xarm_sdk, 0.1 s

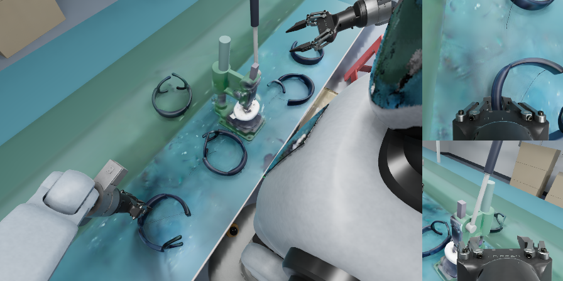R 280 -434 295, 73 50 -47, 63 -75 19, 70. L 368 178 38, -12 -27 -95, -99 -2 13, 20. Camera 104 196 753, 30 -39 -87, -80 -60 -1
right.set_servo_cartesian([280.2, -433.8, 294.9, 157.8, -59.6, 59.6])
right.set_gripper_position(573)
left.set_servo_cartesian([368.2, 178.0, 37.7, 172.1, -15.6, -86.7])
left.set_gripper_position(164)

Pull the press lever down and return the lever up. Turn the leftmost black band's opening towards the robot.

right.set_servo_cartesian([271.2, -452.8, 254.2, 162.7, -47.3, 64.7])
right.set_gripper_position(578)
left.set_servo_cartesian([369.9, 179.0, 23.8, 171.7, -15.1, -82.9])
left.set_gripper_position(0)
